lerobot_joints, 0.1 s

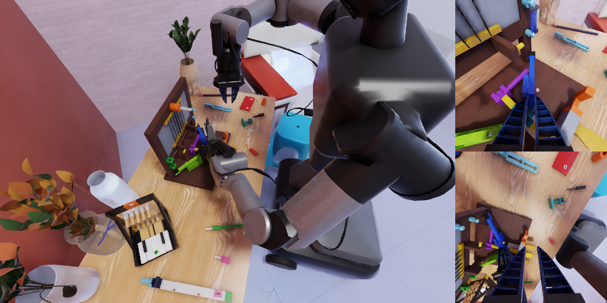R joints -75 -65 62 -106 -90 86 39, 363 -178 234, -1 3 -100, -95 -32 0, 21. L joints -35 35 -57 -89 31 23 80, 438 -37 83, 51 -65 -57, -79 -62 0, 12. Camera 220 458 796, 13 -55 -83, -97 -22 -1
{"right_j1.pos": -75.2, "right_j2.pos": -64.9, "right_j3.pos": 61.7, "right_j4.pos": -105.7, "right_j5.pos": -89.6, "right_j6.pos": 85.6, "right_j7.pos": 39.2, "right_grip.pos": 20, "left_j1.pos": -35.0, "left_j2.pos": 34.7, "left_j3.pos": -56.5, "left_j4.pos": -89.1, "left_j5.pos": 31.0, "left_j6.pos": 22.9, "left_j7.pos": 80.1, "left_grip.pos": 12}

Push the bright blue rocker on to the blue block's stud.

{"right_j1.pos": -75.2, "right_j2.pos": -64.9, "right_j3.pos": 61.7, "right_j4.pos": -105.7, "right_j5.pos": -89.6, "right_j6.pos": 85.6, "right_j7.pos": 39.2, "right_grip.pos": 21, "left_j1.pos": -35.4, "left_j2.pos": 35.0, "left_j3.pos": -57.2, "left_j4.pos": -87.9, "left_j5.pos": 32.1, "left_j6.pos": 21.0, "left_j7.pos": 80.5, "left_grip.pos": 8}
